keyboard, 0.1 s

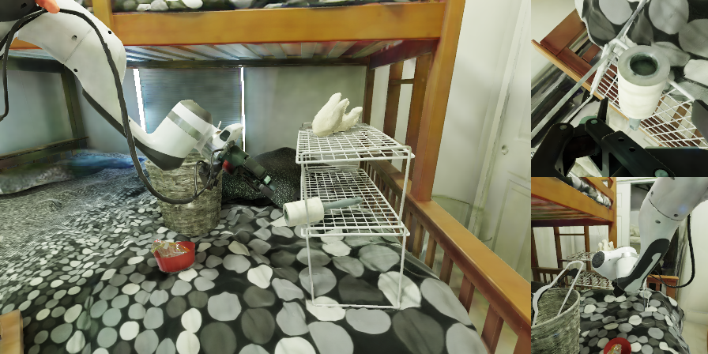R 22 271 715, 77 55 -31, -9 58 81, 78. Camera 505, 0 30 95, 100 0 0

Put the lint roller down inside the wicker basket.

> d1 f1
